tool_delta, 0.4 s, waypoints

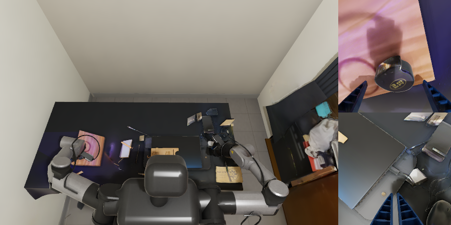R 296 1244 462, -35 85 40, 76 0 65, 6. L -631 1342 454, -24 97 9, -40 -1 -92, 83. Camera 1402, 0 86 51, 100 0 0

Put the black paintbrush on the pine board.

R500500500500500500499 L555425462506500499486
